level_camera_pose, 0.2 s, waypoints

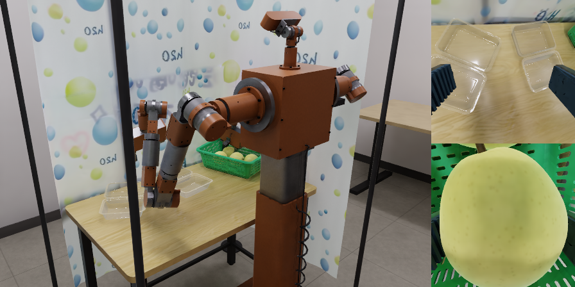R 75 760 1921, -11 98 13, -70 -17 69, 75. L -280 551 1397, -11 81 57, 86 -21 47, 88. Camera 802, 0 34 94, 100 0 0
R519690730489598513430483569075 L430638599489581557586479547088

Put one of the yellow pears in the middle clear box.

R520674729488598513430482569068 L430638599489581557586479546088
